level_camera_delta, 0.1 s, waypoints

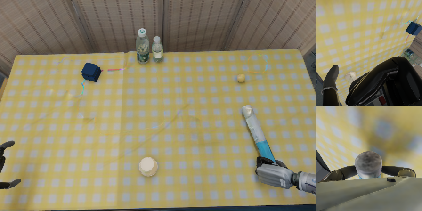R 418 824 123, 40 77 50, -85 51 -11, 38, tips -14 98 120, -25 129 136, -30 87 92, -42 91 72, -59 88 68. L -443 655 99, 44 76 48, -10 -49 87, 104, tips 11 63 140, 21 158 138, 32 81 94, 39 80 74, 53 87 60. Camera 872, -1 92 40, 100 1 0

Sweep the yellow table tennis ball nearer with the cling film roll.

R477487534500511507462
